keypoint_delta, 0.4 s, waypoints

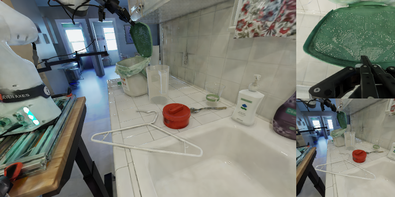R -86 -89 850, 71 68 18, -35 11 93, 0. Camera 348, -3 45 89, 100 8 0

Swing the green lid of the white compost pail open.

R535492523496504498496504498
